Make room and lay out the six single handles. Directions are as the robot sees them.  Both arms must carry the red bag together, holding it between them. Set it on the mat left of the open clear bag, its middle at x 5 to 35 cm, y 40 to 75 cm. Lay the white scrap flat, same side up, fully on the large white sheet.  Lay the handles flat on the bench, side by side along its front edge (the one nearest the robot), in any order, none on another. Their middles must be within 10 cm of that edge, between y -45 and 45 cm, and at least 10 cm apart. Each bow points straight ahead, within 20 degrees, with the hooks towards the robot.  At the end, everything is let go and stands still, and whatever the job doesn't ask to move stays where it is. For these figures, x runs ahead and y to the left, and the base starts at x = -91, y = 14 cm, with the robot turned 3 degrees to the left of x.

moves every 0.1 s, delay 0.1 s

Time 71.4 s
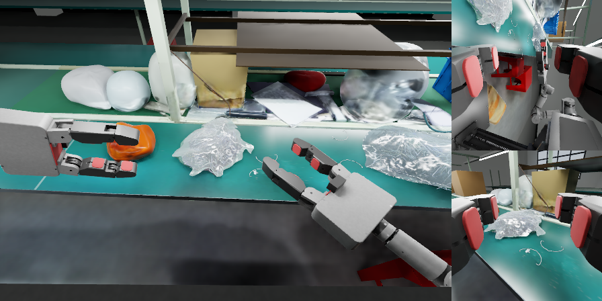C547 R548626360440502580580501560106e594637209 L441614349593532518532405499106e340597264 E500546

R500518500e500518501 L500518500e500519498
R500518500e500518501 L500518500e500519498
R500518500e500518501 L499518500e500518498
R500518500e500518501 L499518500e500518498
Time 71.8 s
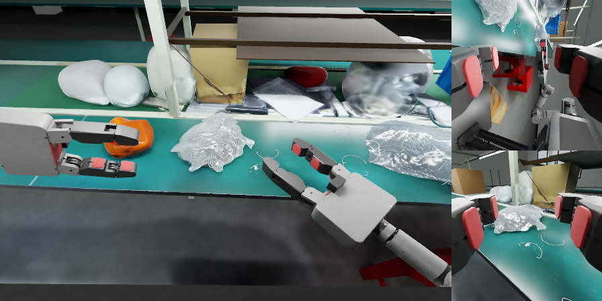C545 R543619364440502580580501560106e588629212 L435607353593532518532405499106e335590268 E500546

R500519500e500518501 L500519500e500519499
R500519500e500518500 L500519500e500519499
R500518500e501518501 L500518500e500519499
R500518500e501518501 L500518500e500518499
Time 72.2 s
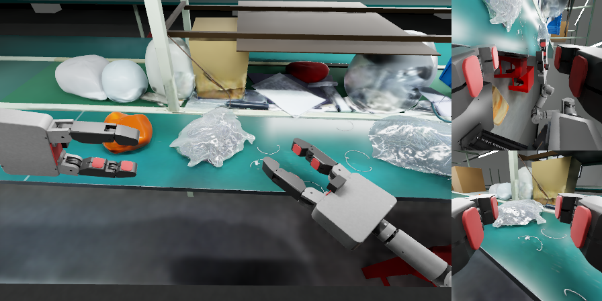C546 R541621360440502580580501560106e585631208 L433609349593532517532405499106e332592265 E500546

R500518500e500518501 L500518500e500518499
R500512500e500512501 L500512500e500512499
R500506500e500506501 L500506500e500507499
R500503500e500503501 L500503500e500504499
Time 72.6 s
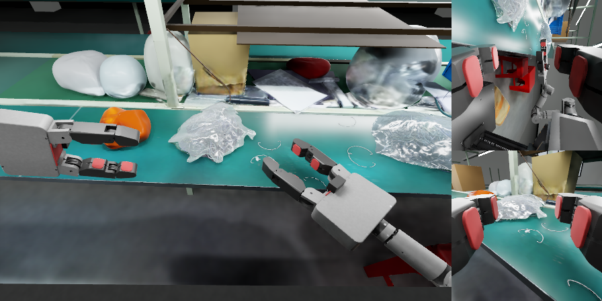C546 R543622360440502580580501560106e587632208 L435610348593532517532405500106e334593264 E500546

R500503500e501504501 L500503500e499504499
R500503500e501505501 L500504500e499504499
R500503500e500506501 L500503500e499504499
R499504500e500505501 L499503501e499504499
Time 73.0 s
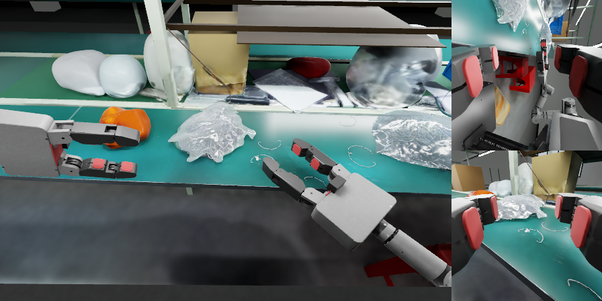C546 R543623360440502580580501560106e587633208 L435611348593531518532405499106e335593264 E500546

R500503500e500504501 L500503501e499503499
R500502500e500505501 L500503500e499504499
R499502500e501506501 L500503500e499505498
R500504500e501505501 L500504500e500505498
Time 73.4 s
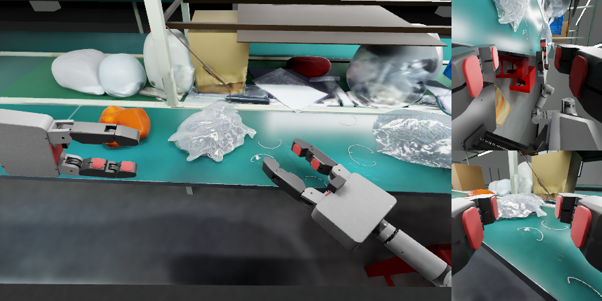C546 R543623360440503580580501560106e587632208 L435610348593531518532405499106e335593264 E500546

R500503500e500503501 L500503500e500504498
R500503500e500504501 L500503500e499504498
R500503500e500505501 L500503500e499504498
R500502500e500506502 L500503500e498504498
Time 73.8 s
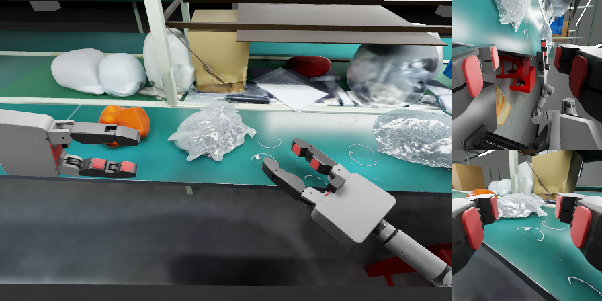C546 R541623358440502580580501560106e585633206 L433611347593532517532405499106e333593263 E500546

R500503500e500505501 L500503500e499504498
R500503500e501504501 L500503500e500504498
R500503500e501505501 L500503500e499504499
R500502500e500505501 L500503500e499503499
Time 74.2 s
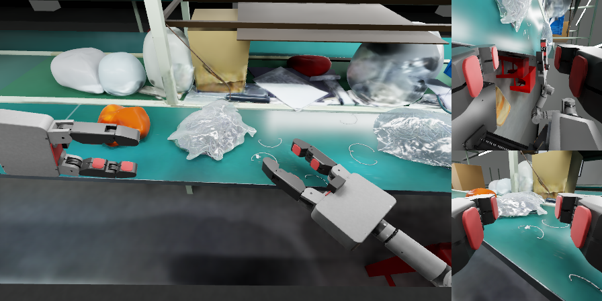C546 R541623358440502580580501560106e585633206 L433611347593531517532405499106e332593263 E500546

Re500503501 Le500503499
Re500500501 Le500501499
Re500500501 Le500501499
Re500500500 Le500501499
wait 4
R500504510498500499460
R501507520496500497460
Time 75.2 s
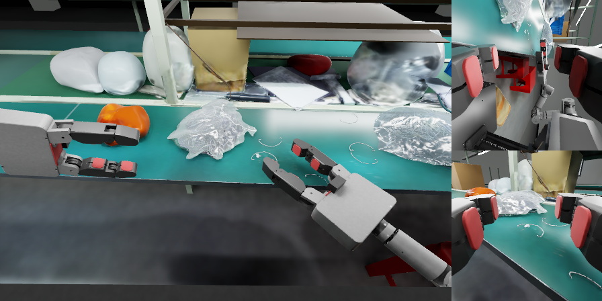C546 R541620365440504580580502560041e587631214 L434607353593531517532405499106e333590268 E500546

R502515532496500497490e524510529
R502523540496500497470e528510533
R500528537499501499517
R496527531503501502500
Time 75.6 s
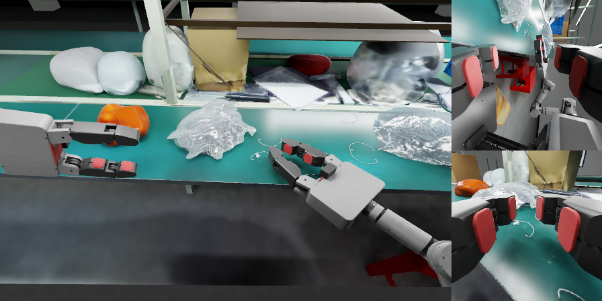C546 R542627379441509580580501559044e594634224 L434607353593531517532405499106e333590268 E500546

R495520519503500502500e513502509
R496510510502500502521e515501504
R498504504501500501495
R499501501500500500512
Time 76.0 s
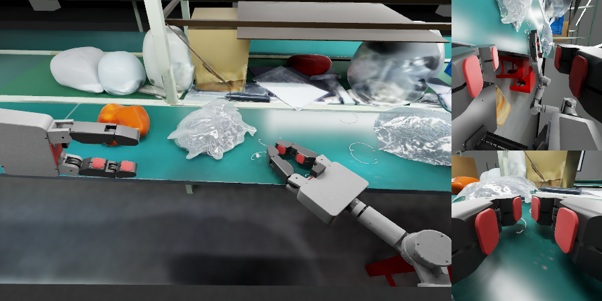C546 R540633385441505580581502559045e597634228 L434607353593531517532405499106e333590268 E500546

hold
hold
R500500500500500500517
R500500500500500500495
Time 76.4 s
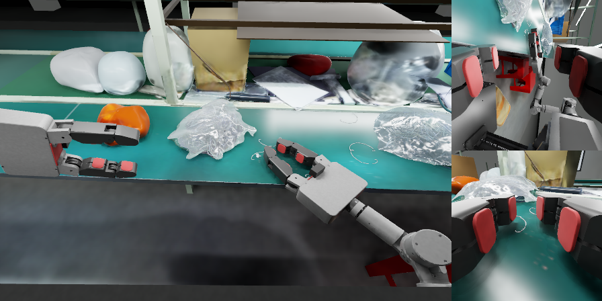C546 R540634385441505580580502559029e597634228 L434607353593531517532405499106e333590268 E500546

R500500500500500500511
hold
hold
R500501500500500500520
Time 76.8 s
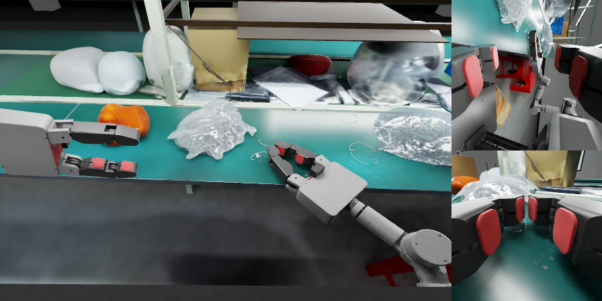C546 R540634385441505580580502559047e597634228 L434607353593531517532405499106e333590268 E500546

R500501500500500500495
R500500500500500500508
R500500500500500500510
hold
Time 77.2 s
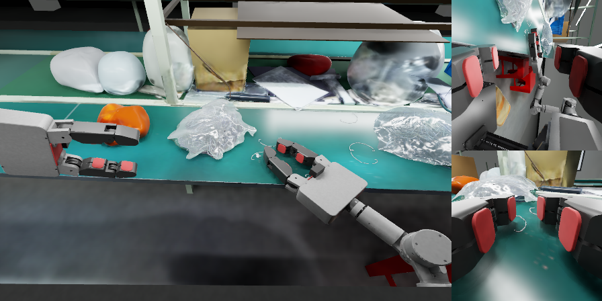C546 R540634384441506580580502559014e597634228 L434607353593531517532405499106e333590268 E500546

R500501500500500500519
hold
R500500500500500500510
R500500500500500500505
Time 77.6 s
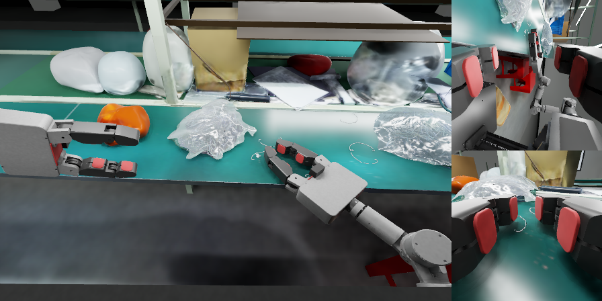C546 R540634384441506580580502559046e597634228 L434607353593531517532405499106e333590268 E500546

hold
R500501500500500500517
R500501500500500500495
R500501500500500500507
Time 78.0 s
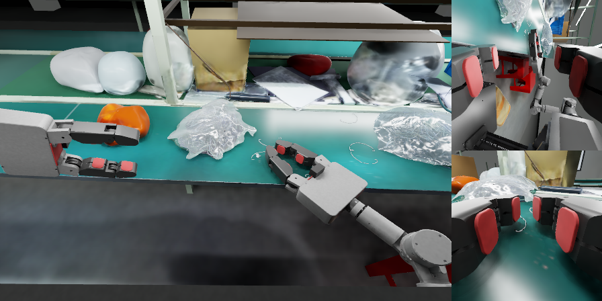C546 R540634384441506580580502559038e597634228 L434607353593531517532405499106e333590268 E500546

R500500500500500500508
hold
R500501500500500500516
R500501500500500500495
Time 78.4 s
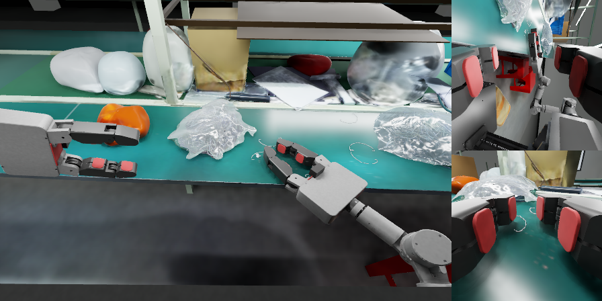C546 R540634384441506580580502559037e597634228 L434607353593531517532405499106e333590268 E500546

R500501500500500500508
R500500500500500500510
hold
R500501500500500500519
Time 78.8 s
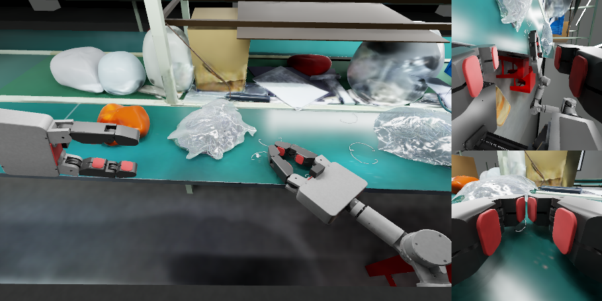C546 R540634384441506580580502559047e597634228 L434607353593531517532405499106e333590268 E500546

hold
R500500500500500500508
R500500500500500500509
hold
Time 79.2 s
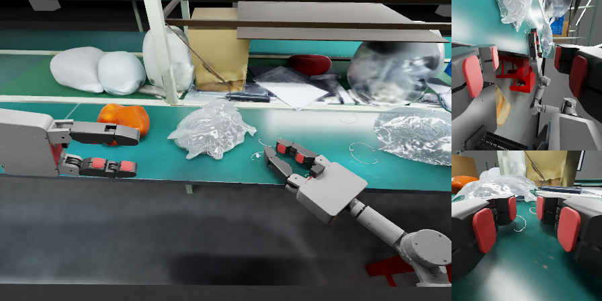C546 R540634384441506580580502559015e597634228 L434607353593531517532405499106e333590268 E500546

R500501500500500500520
R500500500501500500495
R500500500500500500505
R500500500500500500515
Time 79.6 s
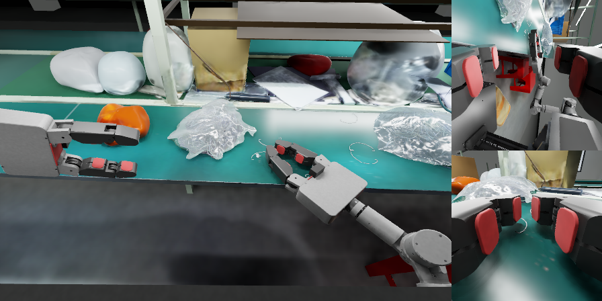C546 R540634384440505580580502560047e597634228 L434607353593531517532405499106e333590268 E500546

hold
R500501500500500500516
hold
hold
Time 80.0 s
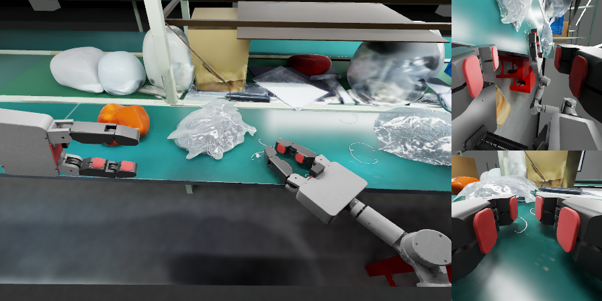C546 R540634384440505580580502560019e597634228 L434607353593531517532405499106e333590268 E500546

R500501500500500500525
hold
R500500500500500500512
hold
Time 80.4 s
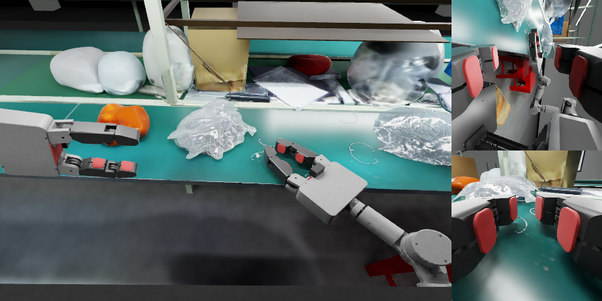C546 R540634384440505580580502560046e597634228 L434607353593531517532405499106e333590268 E500546

hold
R501501500500500500517
hold
R500500500500500500511
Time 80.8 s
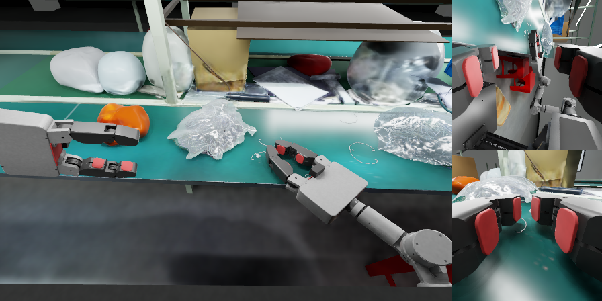C546 R540634384441505580580502560043e597634228 L434607353593531517532405499106e333590268 E500546

hold
hold
R500501500500500500521
R500501500500500500495
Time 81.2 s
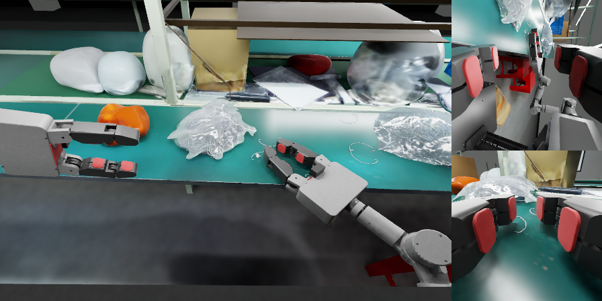C546 R540634384441505580580502559034e597634228 L434607353593531517532405499106e333590268 E500546

R500500500500500500506
R500500500500500500512
hold
R500501500500500500521
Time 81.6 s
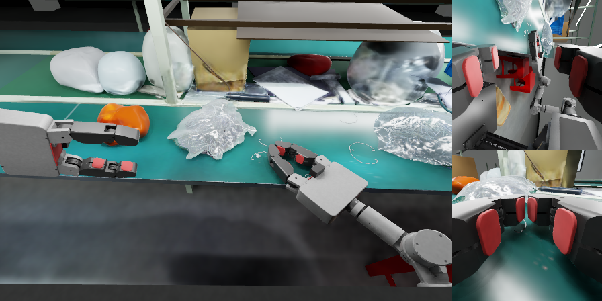C546 R540634384441505580580502559047e597634228 L434607353593531517532405499106e333590268 E500546

hold
R500500500500500500505
R500500500500500500514
hold
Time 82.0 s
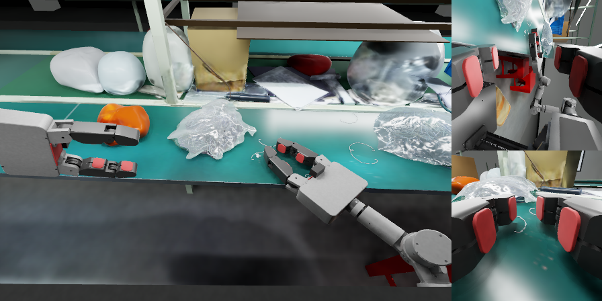C546 R540634384441505580580502559014e597634228 L434607353593531517532405499106e333590268 E500546

R500501500500500500519
R500501500500500500495
R500500500500500500509
R500501500500500500508
